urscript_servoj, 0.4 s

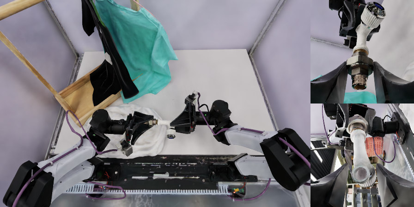R joints 28 76 18 53 -60 89, 158 -35 197, 4 100 -4, -7 -4 -100, 46. L joints -27 55 12 41 65 71, 169 58 204, -5 -100 -2, -36 4 -93, 40. Camera -110 13 856, 49 3 -87, 1 -100 -3
servoj([0.4818, 1.3203, 0.3149, 0.9188, -1.0398, 1.5549]) # right
rq_move(119) # right
servoj([-0.4790, 0.9642, 0.2137, 0.7184, 1.1406, 1.2367]) # left
rq_move(137) # left

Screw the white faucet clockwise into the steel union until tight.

servoj([0.3786, 1.2664, 0.2785, 0.9480, -1.1370, 1.5481]) # right
rq_move(54) # right
servoj([-0.4844, 0.9575, 0.2118, 0.7234, 1.1395, 1.2290]) # left
rq_move(255) # left
